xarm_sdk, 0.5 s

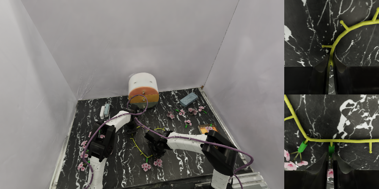R 207 -25 23, 17 21 -96, 37 -92 -13, 9. L 370 113 14, 13 -1 -99, 3 -100 1, 5. Camera -93 58 892, 69 -4 -72, -8 -100 -3
right.set_servo_cartesian([207.2, -25.5, 23.1, -172.1, -13.5, 20.0])
right.set_gripper_position(86)
left.set_servo_cartesian([369.6, 112.5, 14.2, 179.3, -7.6, 1.6])
left.set_gripper_position(46)

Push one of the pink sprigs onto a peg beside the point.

right.set_servo_cartesian([205.7, -26.9, 26.4, -171.9, -13.5, 19.9])
right.set_gripper_position(213)
left.set_servo_cartesian([369.9, 112.3, 27.2, 180.0, -7.8, 1.1])
left.set_gripper_position(215)
